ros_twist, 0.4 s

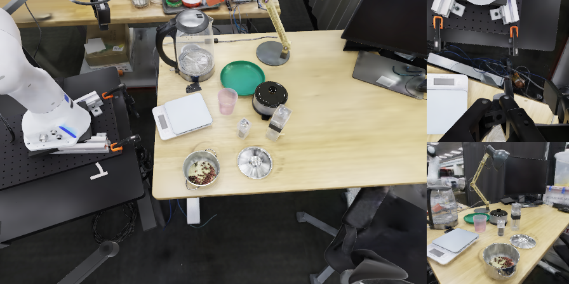R 249 45 347, -22 15 -96, -8 98 18, 42. Camera 332 -597 760, 15 42 -89, 94 -34 0

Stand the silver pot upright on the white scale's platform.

twist: {linear: {x: 0.048, y: -0.113, z: -0.081}, angular: {x: -0.08, y: -0.08, z: -0.04}}
gripper: {position: 0.042}
